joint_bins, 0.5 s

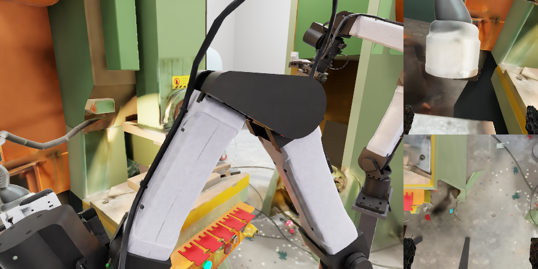R joints -13 76 99 -85 -7 -12, 271 -270 310, 47 1 -88, 1 -100 -1, 94. L joints 57 120 59 41 63 6, 377 539 113, 98 -12 -15, -9 -97 21, 94. Camera -42 617 384, 65 -71 -26, -74 -67 0

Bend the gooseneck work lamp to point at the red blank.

128 128 128 128 128 128 255 127 162 148 176 130 95 255
